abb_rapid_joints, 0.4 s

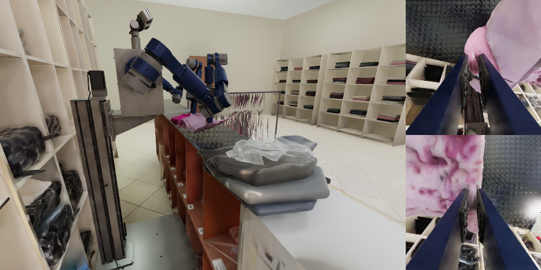R joints -38 109 -143 89 -141 129 62, 332 -76 113, 2 0 -100, 23 -97 1, 9. L joints -142 -79 140 -111 -75 120 -103, 326 190 116, -22 -17 -96, 31 -94 10, 11. Camera -55 -997 320, 34 90 -28, 94 -35 0
T_ROB_R: MoveAbsJ [-38.3,108.6,-142.6,89.0,-140.9,128.6,61.6], vmax, fine, tool0;
T_ROB_R: g_MoveTo 8.7;
T_ROB_L: MoveAbsJ [-141.7,-79.3,139.6,-110.8,-75.5,119.7,-102.7], vmax, fine, tool0;
T_ROB_L: g_MoveTo 11.3;

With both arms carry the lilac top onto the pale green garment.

T_ROB_R: MoveAbsJ [-39.2,105.7,-141.3,93.1,-139.7,130.8,62.9], vmax, fine, tool0;
T_ROB_R: g_MoveTo 0.0;
T_ROB_L: MoveAbsJ [-142.9,-82.9,141.1,-106.7,-73.6,118.6,-100.1], vmax, fine, tool0;
T_ROB_L: g_MoveTo 0.0;
